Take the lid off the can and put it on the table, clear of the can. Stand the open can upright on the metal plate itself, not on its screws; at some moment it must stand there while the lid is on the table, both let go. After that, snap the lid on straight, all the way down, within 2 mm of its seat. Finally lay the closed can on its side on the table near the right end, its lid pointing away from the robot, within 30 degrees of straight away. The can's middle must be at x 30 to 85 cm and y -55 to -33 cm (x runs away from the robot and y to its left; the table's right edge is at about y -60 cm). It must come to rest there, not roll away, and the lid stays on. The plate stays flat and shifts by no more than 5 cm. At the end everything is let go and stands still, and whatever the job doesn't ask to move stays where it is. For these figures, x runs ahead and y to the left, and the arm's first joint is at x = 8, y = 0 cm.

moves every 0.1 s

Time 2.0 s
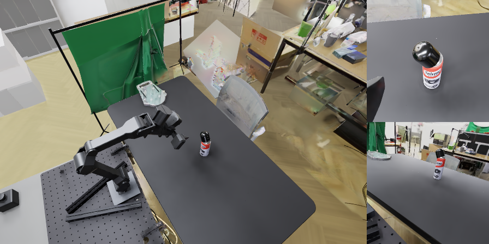C552 R502697394569562536546501411085

R502503501
R508511503500500499500
R515522505501501498500
R520533506501501497500
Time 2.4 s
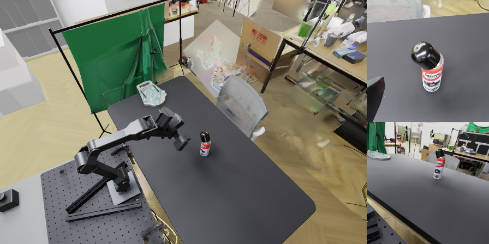C552 R506703395570561537545501411085

R520540505501501497500
R518542504501501497500
R514541502501501497500
R510538500501501497500
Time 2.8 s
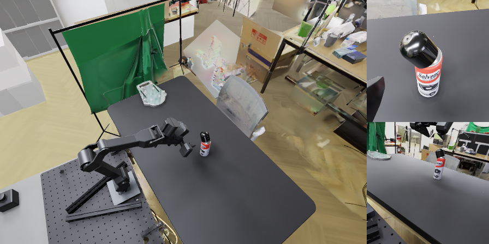C552 R512720396573558536544501410085

R506530498
R503518499
R501507500
hold
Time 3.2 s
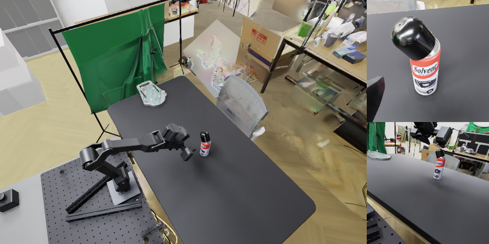C552 R513726396574557536543501410085

hold
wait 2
R502500501499499498500
R508502507495496496500
R516505514489491493500
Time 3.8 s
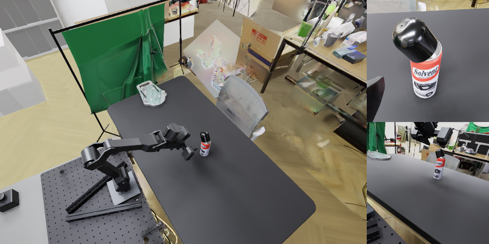C552 R515727398574556537547495412085

R522508520485487490500
R525510524483485488500
R525513526482485487500
R524515526482485487500
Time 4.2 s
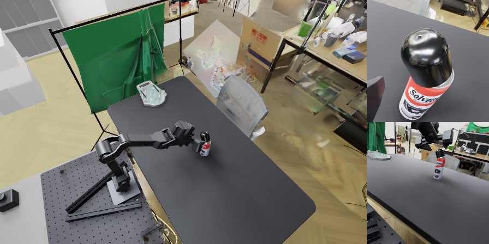C552 R525732407575553540562468428085

R521514523484486488500
R516513518487489490500
R510508511492494493500
R503504506497498497500
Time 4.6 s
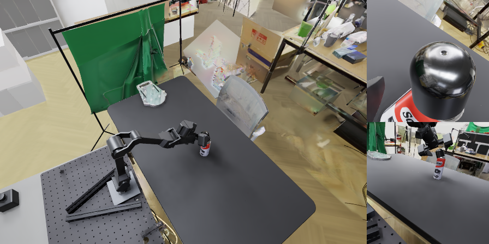C552 R530737413575551542566450444085

R501500501
hold
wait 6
R505502503
R510505505500499501500
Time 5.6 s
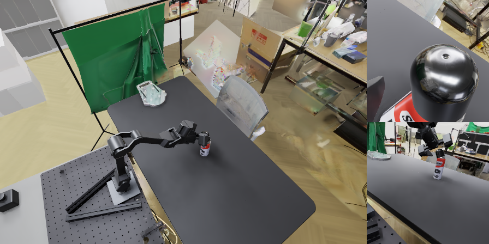C552 R532738414575551542566450444085

R512506506
R510505505
R505503503499500500460
R502501501499500500460
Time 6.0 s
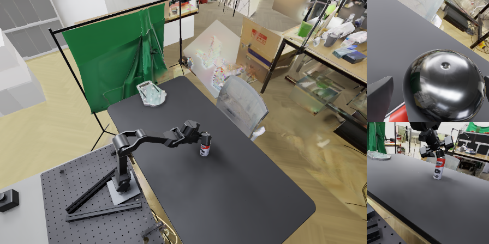C552 R535740415574552542566450444061

R500500500500500500460
R500500500500500500460
R500501500500500500460
R500500500500500500460
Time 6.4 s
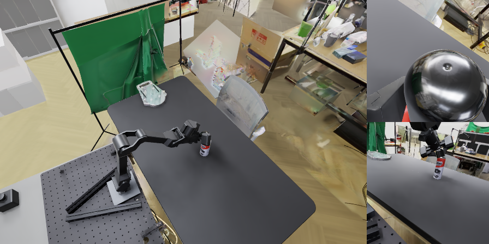C552 R535740415574552542566450444047

R500499500500500500460
R500485500
R500470501
R498463503501499500490
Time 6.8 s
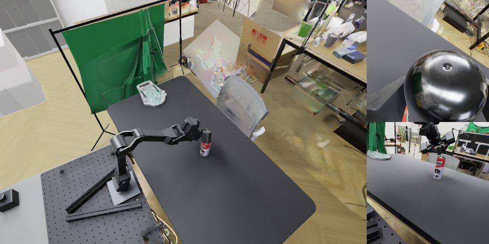C552 R535732415574552542566450444047

R495465505502498502490
R488468513505496504490
R482470518507495505490
R488483513505497504490
